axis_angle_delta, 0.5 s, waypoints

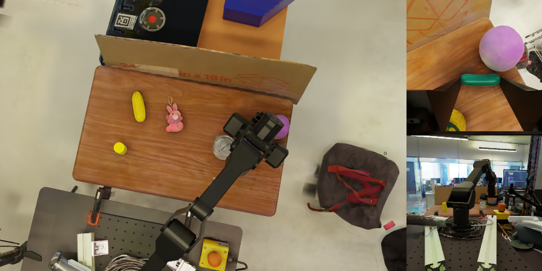R 533 -262 20, 37 -16 -92, -40 -92 0, 67. Camera 321 -144 1379, 13 3 -99, 23 -97 0

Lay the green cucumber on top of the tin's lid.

position: -0.1 0.2 1.4; rotation: 0.21 -0.94 -0.26 0.3; gripper: 6.1
